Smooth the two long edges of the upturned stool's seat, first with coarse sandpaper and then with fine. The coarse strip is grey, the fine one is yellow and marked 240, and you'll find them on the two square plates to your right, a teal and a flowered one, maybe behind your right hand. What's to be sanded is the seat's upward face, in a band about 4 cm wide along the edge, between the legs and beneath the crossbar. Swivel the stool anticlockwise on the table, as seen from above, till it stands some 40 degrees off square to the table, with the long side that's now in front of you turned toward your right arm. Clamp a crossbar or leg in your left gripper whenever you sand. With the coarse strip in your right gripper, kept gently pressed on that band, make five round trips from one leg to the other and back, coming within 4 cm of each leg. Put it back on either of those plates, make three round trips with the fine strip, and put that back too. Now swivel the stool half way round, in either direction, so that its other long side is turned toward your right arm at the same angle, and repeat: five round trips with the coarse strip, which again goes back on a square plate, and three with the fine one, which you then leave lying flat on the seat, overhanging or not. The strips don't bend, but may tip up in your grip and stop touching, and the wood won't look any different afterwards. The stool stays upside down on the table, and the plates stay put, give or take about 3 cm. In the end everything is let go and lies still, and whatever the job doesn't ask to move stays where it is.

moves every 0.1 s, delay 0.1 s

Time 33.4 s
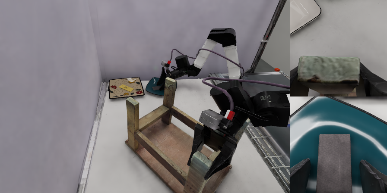C538 R519654474407530477476500597051 L531603305430532436433502574048

R502498499500500499460
R502498499500499499464
R502498499500499499464
R502498499500499499464
R502481498498499501490
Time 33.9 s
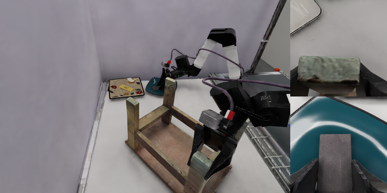C538 R519654474407530477476500597037 L531603305430532436433502574048

R502464497496499503490
R501454498497499506490
R498447501499499509490
R497461502500499508490
R498476502500499505490
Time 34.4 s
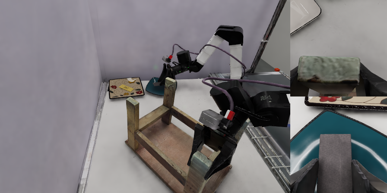C538 R520644473407528477476502597037 L531603305430532436433502574048

R497486502500499504490
R497487503501500505490
R496484504501500506490
R495484504502500506490
R495484504502499506490
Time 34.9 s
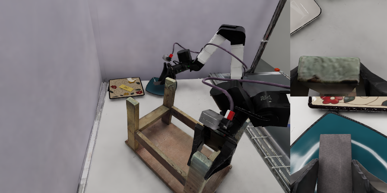C538 R521643472407529476476503597037 L531603305430532436433502574048

R495484503502499506490
R495485503502500505490
R496488503502500504490
R497493503501500503490
R498498502
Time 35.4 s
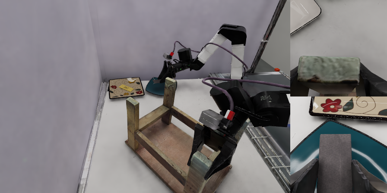C538 R520640473406525476475501597037 L531603305430532436433502574048

R500502501
R500504500
R500504499
R500504500
R500505500
R501505499
R501505499
R501505499
R501505499
R505505491
R509504483
R520502462499498499490
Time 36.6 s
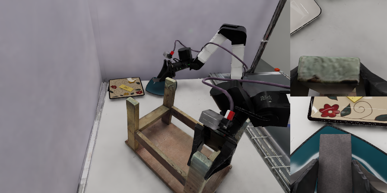C538 R519638473406523476475500597037 L531603305430532436433502574048

R531500442499495500490
R536492427500494502490
R535485427501494505490
R533487430501496505490
R533494434500498505490
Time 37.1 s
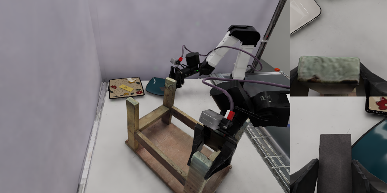C538 R530639449409524465465503593037 L531603305430532436433502574048

R532502435500499504490
R531507436499500504490
R529509436499500505490
R527508436499500507490
R523508436499499507490
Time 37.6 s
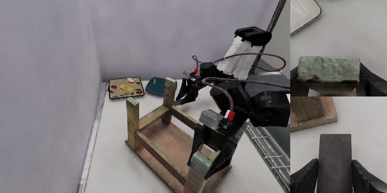C538 R542641421414523455454502589037 L531603305430532436433502574048

R520509437498497506490
R502504447499499504490
R483498455499500503490
R465490470499504501490
R461492481501506498490
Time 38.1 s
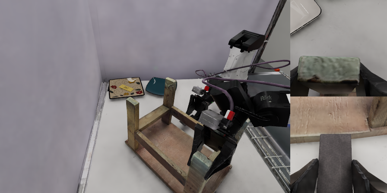C538 R547646392420521444443500582037 L531603305430532436433502574048

R471504494504506493490
R479513502506506490490
R487517507507506490490
R492516509506505492490
R495513509505505494490
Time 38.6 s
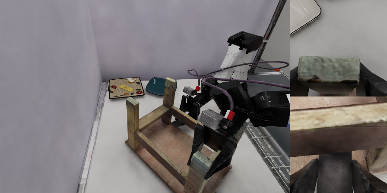C538 R537643386419523447445502584037 L531603305430532436433502574048

R497510508504504496490
R498507508503504498490
R497504507502504499490
R497503507502503499490
R497503507502503499490
